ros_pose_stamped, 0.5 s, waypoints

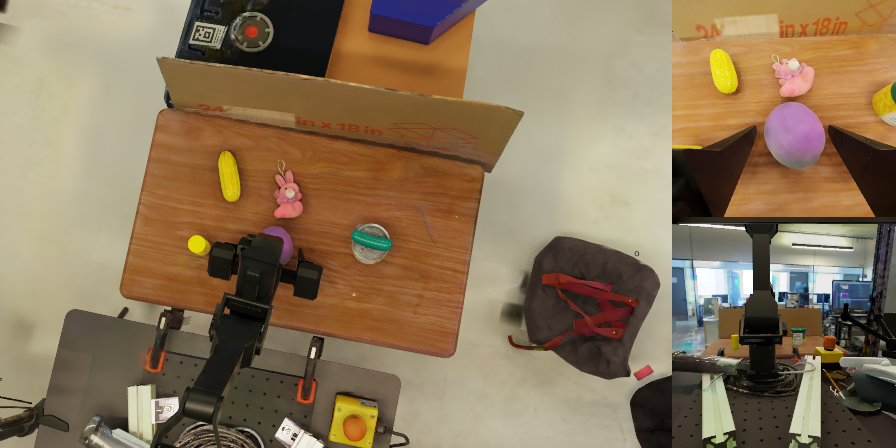R 429 -11 33, 65 0 -76, 0 -100 0, 84. Camera 321 -144 1379, 13 3 -99, 23 -97 0
pose: {position: {x: 0.4290, y: -0.0112, z: 0.0332}, orientation: {x: -0.939, y: -0.002, z: -0.345, w: 0.000}}
gripper: {position: 0.0845}

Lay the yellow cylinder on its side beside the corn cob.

pose: {position: {x: 0.4010, y: -0.0040, z: 0.0906}, orientation: {x: -0.927, y: -0.057, z: -0.370, w: 0.027}}
gripper: {position: 0.0606}
